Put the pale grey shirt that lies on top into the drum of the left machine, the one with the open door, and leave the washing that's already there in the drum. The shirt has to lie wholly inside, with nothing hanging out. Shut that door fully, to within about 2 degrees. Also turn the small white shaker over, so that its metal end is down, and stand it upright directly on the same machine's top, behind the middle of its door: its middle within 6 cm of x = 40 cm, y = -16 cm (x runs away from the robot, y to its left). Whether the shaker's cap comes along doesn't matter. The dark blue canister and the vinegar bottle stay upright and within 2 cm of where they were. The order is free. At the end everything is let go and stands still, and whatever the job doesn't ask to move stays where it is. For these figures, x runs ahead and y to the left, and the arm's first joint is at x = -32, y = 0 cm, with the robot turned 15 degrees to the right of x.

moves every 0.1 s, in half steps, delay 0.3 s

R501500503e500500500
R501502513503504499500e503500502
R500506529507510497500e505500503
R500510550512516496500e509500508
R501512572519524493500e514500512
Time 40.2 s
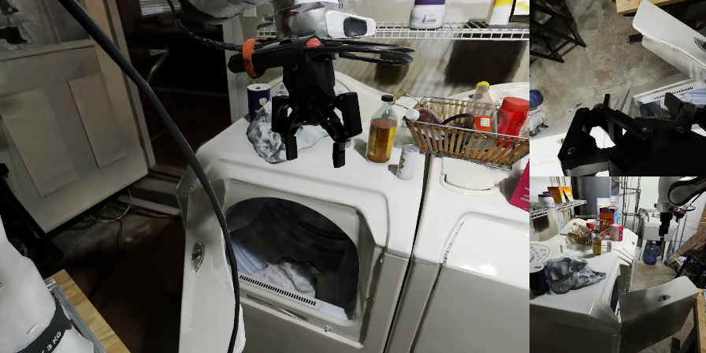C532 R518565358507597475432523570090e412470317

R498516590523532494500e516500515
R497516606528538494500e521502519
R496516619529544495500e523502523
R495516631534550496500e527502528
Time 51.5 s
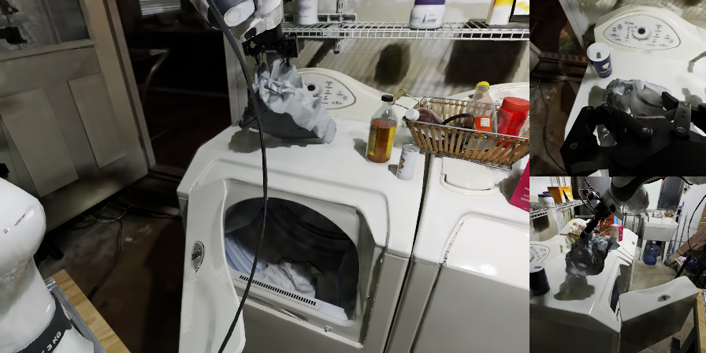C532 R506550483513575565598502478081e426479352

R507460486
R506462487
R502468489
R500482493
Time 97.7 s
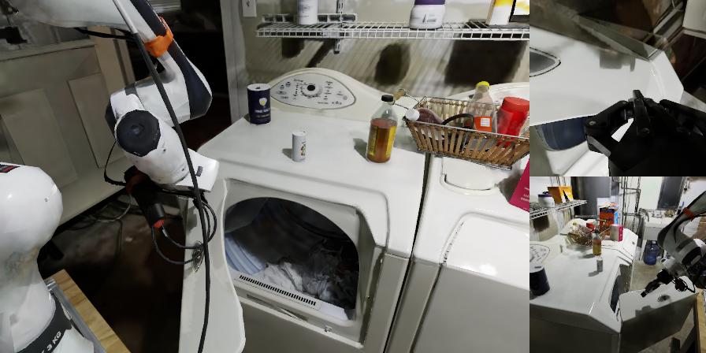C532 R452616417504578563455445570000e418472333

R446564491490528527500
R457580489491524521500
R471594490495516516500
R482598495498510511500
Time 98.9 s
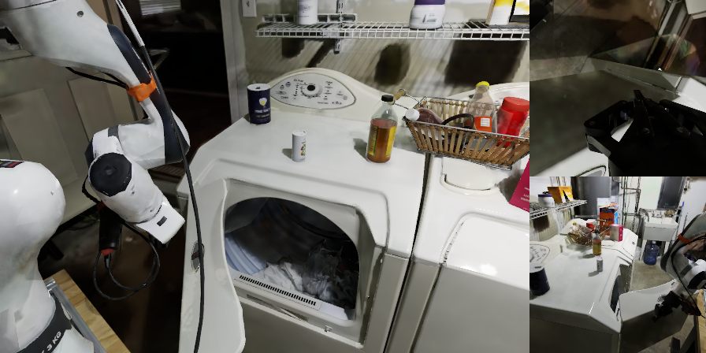C532 R434639408497584555488445583000e413478354

R510530521
R508530520
R510526521
R510522521
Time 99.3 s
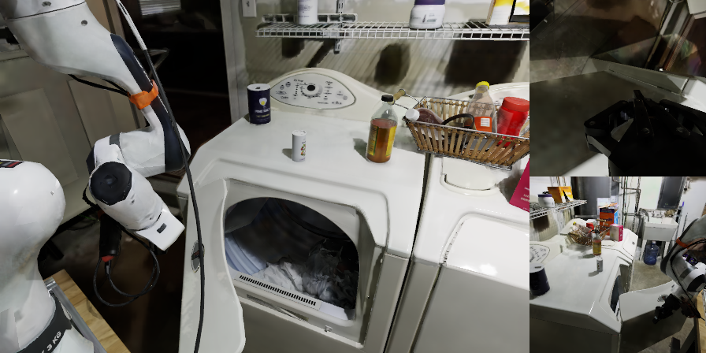C532 R434642407497584555488445583000e412480357

R511516524
R512512525
R512510525
R511510524
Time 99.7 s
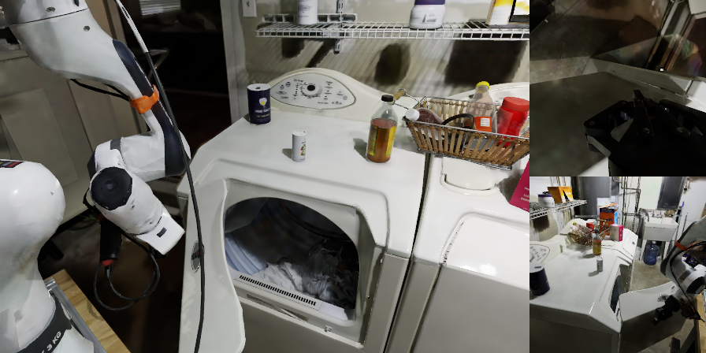C532 R434644406498584554488446583000e412481360

R510510518
R510510511
R506506506
R503502502
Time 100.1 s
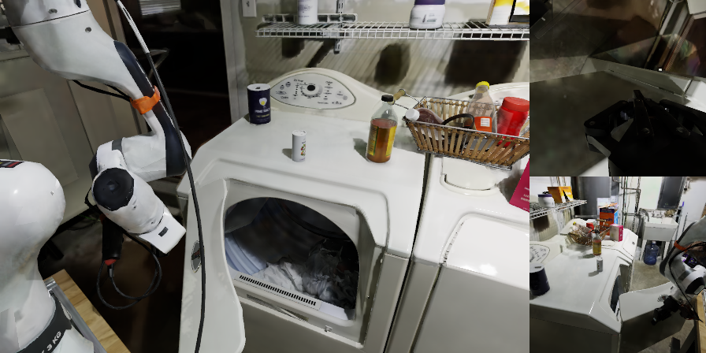C532 R434645408498583556487445582000e412482361

hold
R501496498
R501494498
R499494497
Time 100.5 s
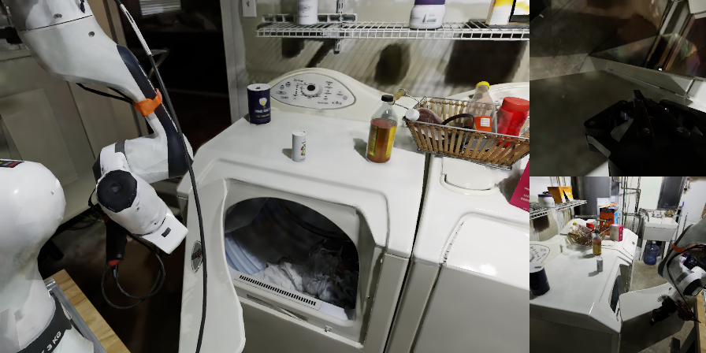C532 R435646410498583556486445582000e411483363

R498496499
R497496498
R497496498
R497496498
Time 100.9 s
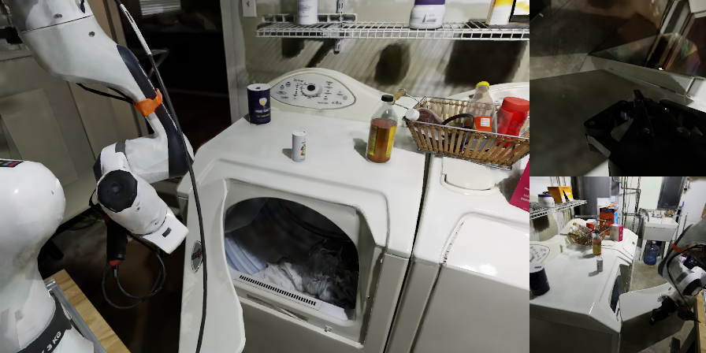C532 R436646410499583556486445582000e411483363

R497496498
R508496498
R520496499500496500500
R532496499
R540496500500494500500
R544496502500494500500
R547498505501494503500
R548498503500488500500
R550500500500484500500
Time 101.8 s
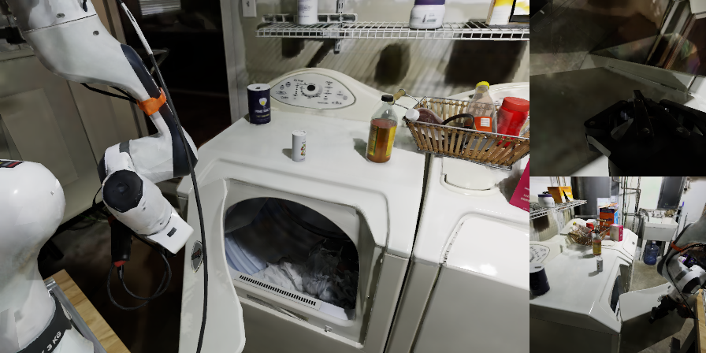C532 R439646409498583556484445582000e413483363

R563502496498478499500
R582504492499472497500
R605504490499466494500
R623506487498462492500
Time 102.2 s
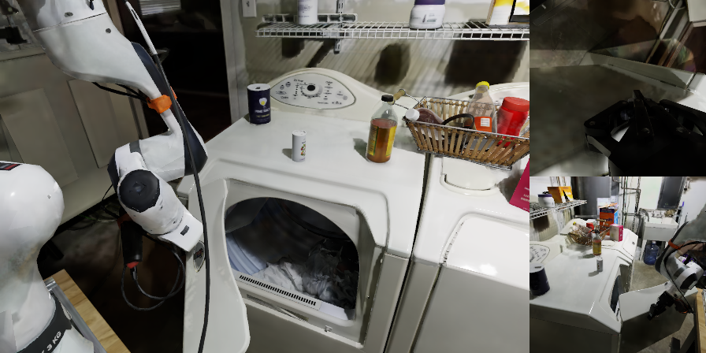C532 R443645409494583556477444580000e415483363

R635510491498460489500
R638514497499460487500
R616518502498468489500
R612520509498466489500
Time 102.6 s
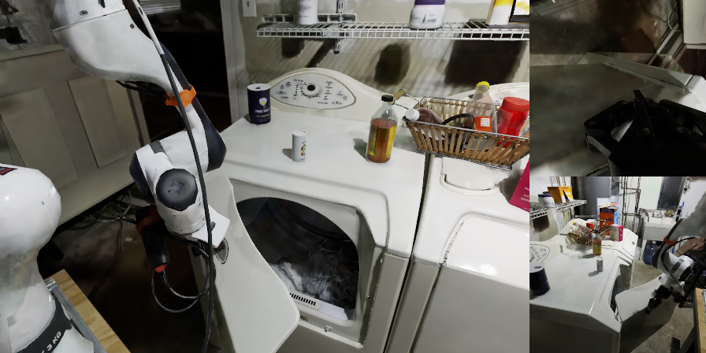C532 R454643407484582555460443572000e421484363

R610520515498462492500
R591522514497468493500
R597522520497466493500
R598522526497466493500
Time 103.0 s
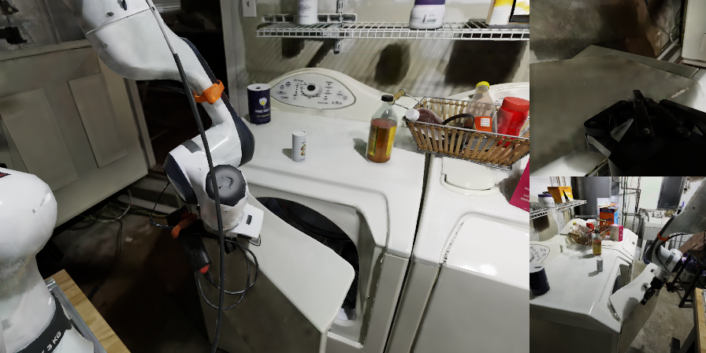C532 R468643408478582553445445562000e427487365

R583520523496472495500
R581520527497474493500
R573520527498476496500
R560520525498478496500
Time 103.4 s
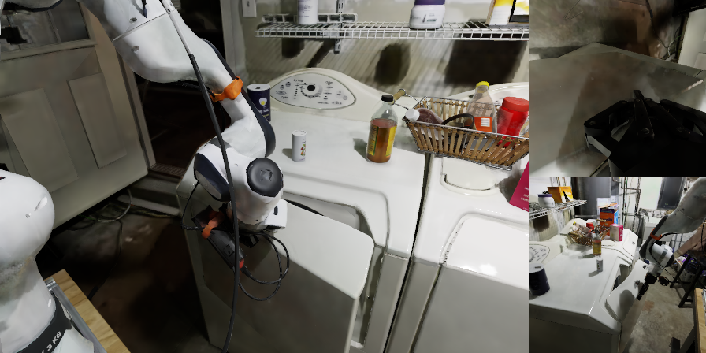C532 R476643410473582551435445553000e430491368

R554520523497480498500
R546520521497484498500
R538520518496484499500
R533518515496486499500
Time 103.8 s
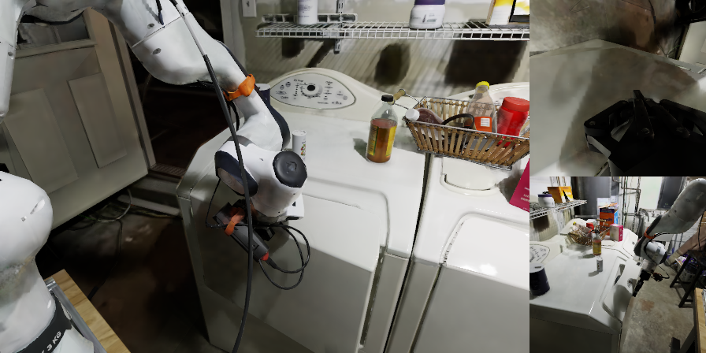C532 R485643415470582549428447545000e433495372

R530518513496488499500
R530518513496488499500
R529518514496488499500
R527518510496490502500
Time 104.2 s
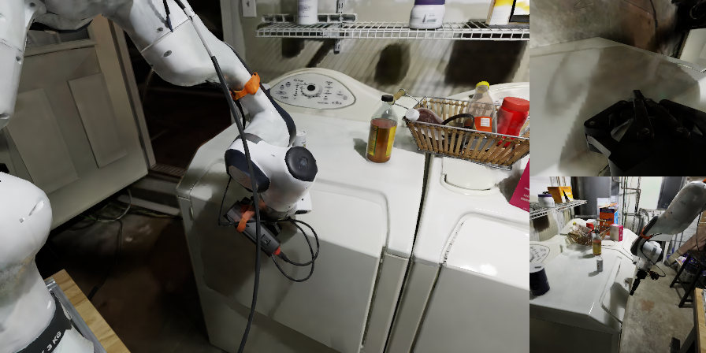C532 R487643417468582547425448541000e434497374

R524516506496494502500
R521516502496496502500
R517516499494496501500
R513516499494496501500
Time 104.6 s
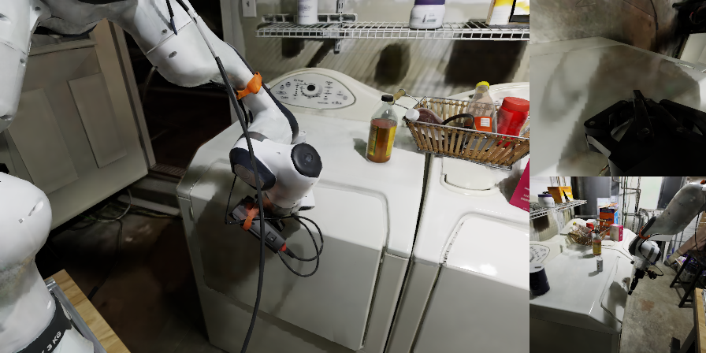C532 R489644419467582546423448538000e435499375

R513516499494496501500
R510514499
R507512500
R503508502
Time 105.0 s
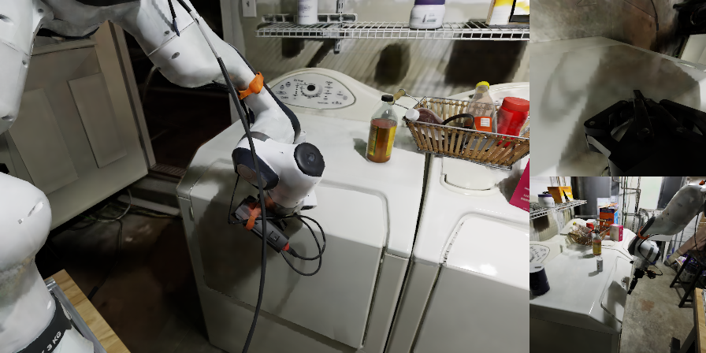C532 R490644419467583545422449537000e436500376

R499504504
R497500505
R497496505
R498494503
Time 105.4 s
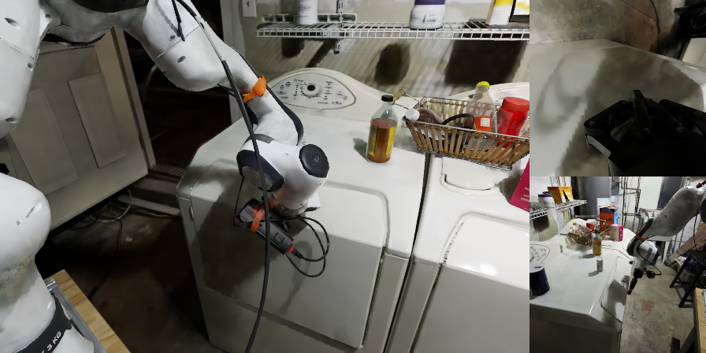C532 R492646419466583544422449537000e437501377

R498494503
R498494503
R498494503
R498494503
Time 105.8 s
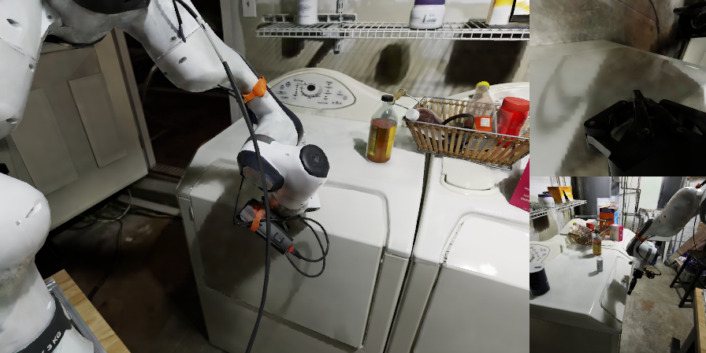C532 R491646419466583543423449537000e437501376

R498494503
R498494503
R489476481
R477456459
R475416443502500501540
R476382427500500500540
R479358426500502500540
R476346431502502501540
R472368444503502502540
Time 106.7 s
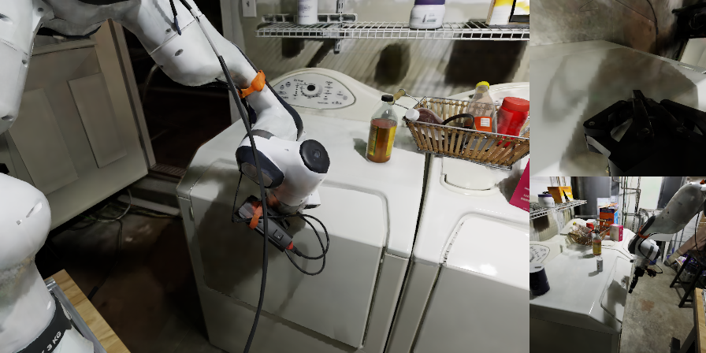C532 R491639416466584543422449537011e435495371

R470394451503502502540e473418370
R469440463501502503540e483448405
R472474470499502502540
R478498476497500501535
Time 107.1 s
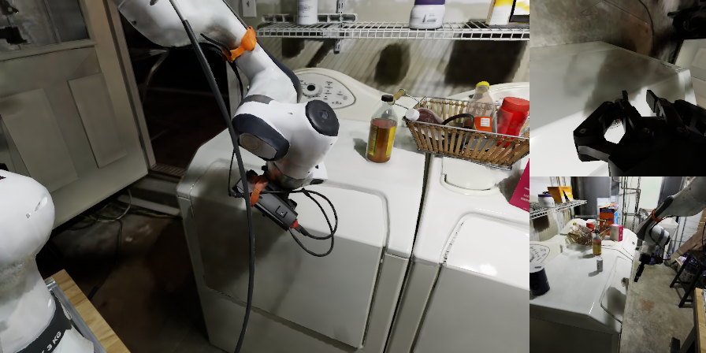C532 R492620410466583544422449537042e431484358

R482512476496500499526
R487516477496500499517
R490516479496500499509
R491512485
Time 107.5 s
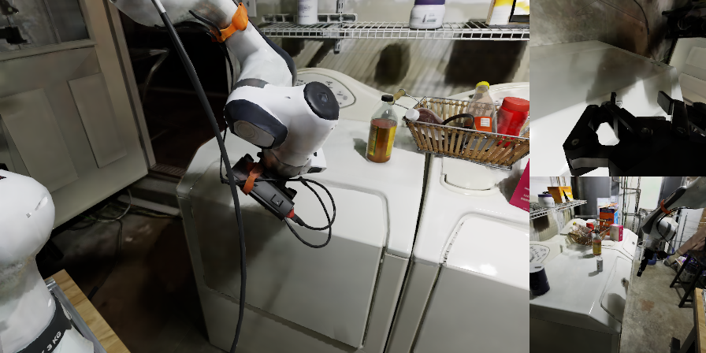C532 R490612408465582546423447536076e430478348

R495506489
R498500496
hold
hold
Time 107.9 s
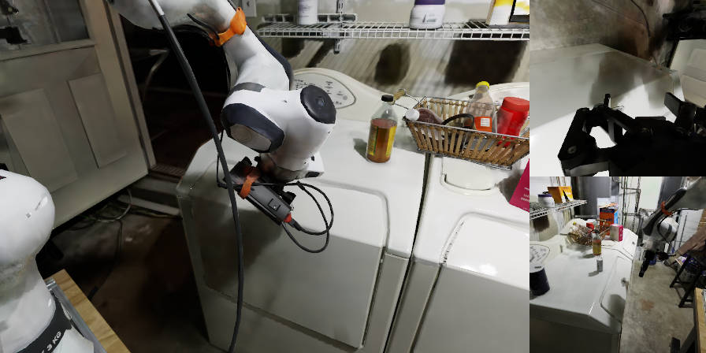C532 R489614406465583544423448538090e429478348

hold
hold
hold
hold
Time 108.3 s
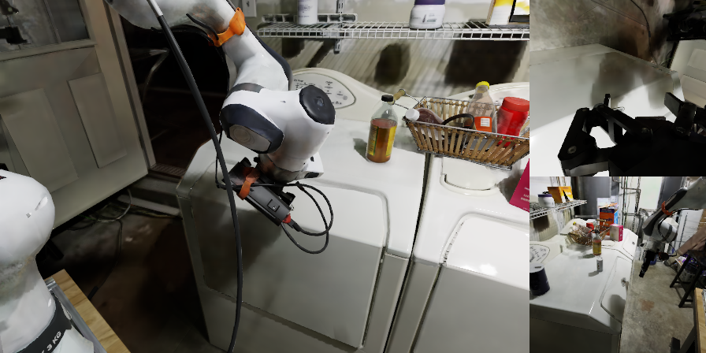C532 R489614406466583544423448538090e429478348

hold
hold
hold
hold
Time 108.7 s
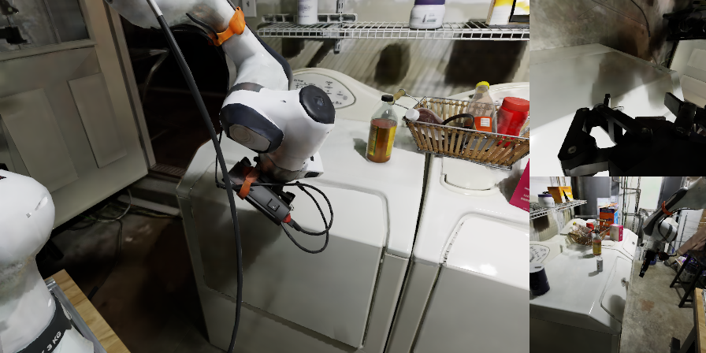C532 R489614406466583544423448537090e429478348

hold
hold
hold
hold
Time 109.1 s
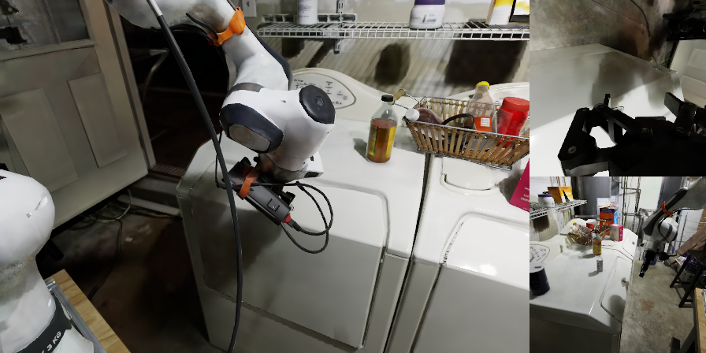C532 R489614406466583544423448537090e429478348

hold
hold
hold
hold
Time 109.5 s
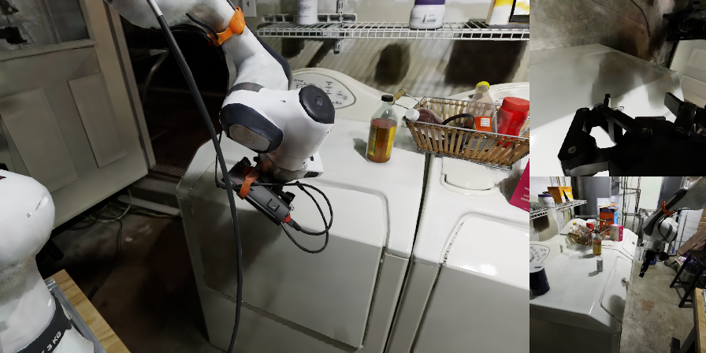C532 R489614406466583544423448537090e429478348

done
